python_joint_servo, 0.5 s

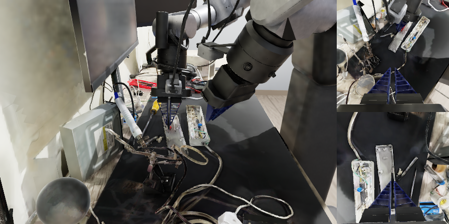R joints -68 -19 61 -68 -65 72 -130, 399 39 54, 1 29 -96, 99 13 5, 10. L joints -25 102 -52 -138 57 23 75, 287 220 161, 37 -44 -82, -77 -64 0, 13. Camera 337 750 406, 8 -91 -41, -100 -9 -1
right.servo_j([-1.188, -0.340, 1.069, -1.192, -1.129, 1.250, -2.260])
right.gripper.move(0.010)
left.servo_j([-0.429, 1.779, -0.911, -2.402, 0.997, 0.406, 1.307])
left.gripper.move(0.013)

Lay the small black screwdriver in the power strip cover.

right.servo_j([-1.237, -0.183, 1.102, -1.064, -1.118, 1.266, -2.240])
right.gripper.move(0.000)
